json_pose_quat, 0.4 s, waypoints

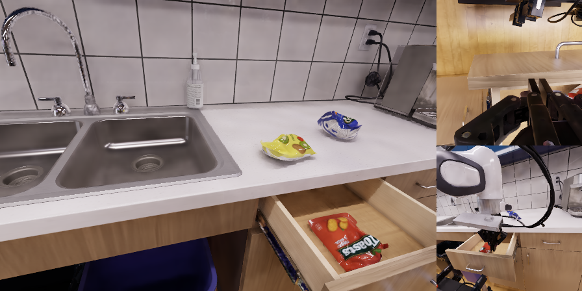R 301 -129 193, -3 15 -99, -5 99 15, 8. Camera 150 440 469, 86 -23 -45, -23 -97 5
{"arm": {"position": [0.301, -0.129, 0.193], "rotation": [0.012, 0.026, -0.997, -0.074], "gripper": 0.008}}

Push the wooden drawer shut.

{"arm": {"position": [0.274, -0.161, 0.164], "rotation": [-0.001, 0.025, -1.000, -0.003]}}
